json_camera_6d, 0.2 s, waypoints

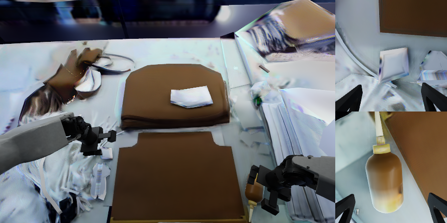R 357 289 634, -5 60 80, -87 -41 26, 89. L -301 156 742, 11 51 85, 10 85 -52, 70. Base. Head 0 58. Camera 812, -1 -53 -85
{"right": {"position": [0.357, 0.289, 0.634], "rotation": [-0.487, 0.682, -0.546, -0.872, -0.415, 0.260], "gripper": 0.089}, "left": {"position": [-0.301, 0.156, 0.742], "rotation": [0.989, -0.139, -0.046, 0.095, 0.847, -0.523], "gripper": 0.070}, "base": [0.000, 0.000, 0.000], "head": [0.000, 1.007]}

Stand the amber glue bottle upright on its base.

{"right": {"position": [0.361, 0.294, 0.633], "rotation": [-0.471, 0.691, -0.548, -0.881, -0.398, 0.255], "gripper": 0.090}, "left": {"position": [-0.301, 0.156, 0.742], "rotation": [0.989, -0.139, -0.046, 0.095, 0.848, -0.521], "gripper": 0.072}, "base": [0.000, 0.000, 0.000], "head": [0.000, 1.007]}
